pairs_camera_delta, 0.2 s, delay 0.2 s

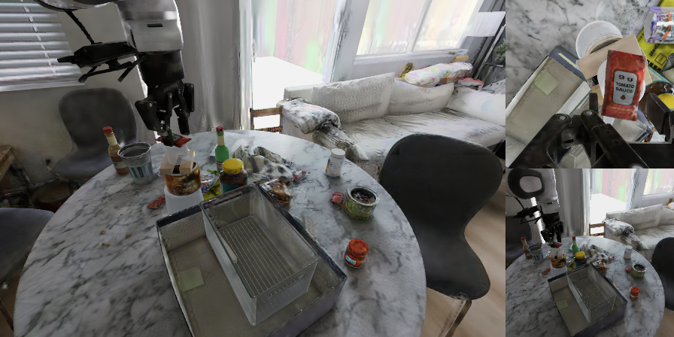R -161 -69 484, 0 82 58, 37 -53 76, 48. Camera 504, 1 -82 -58

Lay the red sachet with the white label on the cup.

position x=-1 y=-20 z=-16 rotation rx=+0.2 ry=-0.4 rz=+0.2 grip=+1
